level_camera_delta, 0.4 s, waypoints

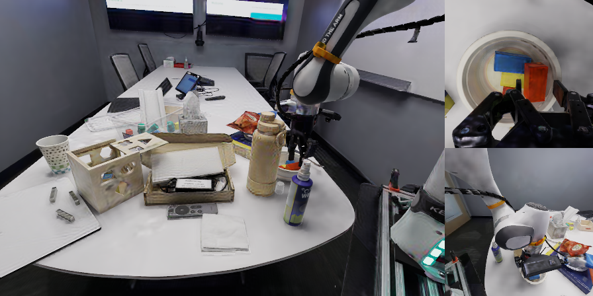R 272 366 657, 4 100 -7, 39 -8 -92, 46. Camera 443, 2 45 89, 100 -5 0

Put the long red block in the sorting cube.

R497516500500498500499
